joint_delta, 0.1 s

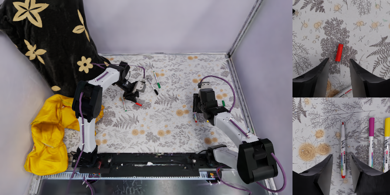R joints 12 65 31 -13 8 9, 286 -260 87, 69 1 -72, 1 -100 0, 28. L joints -19 120 90 -59 46 85, 343 82 75, -22 -67 -71, -96 28 3, 32. Camera -170 11 972, 50 2 -87, 0 -100 -2

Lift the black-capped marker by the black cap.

R496500494496499496499 L452386323856397098501
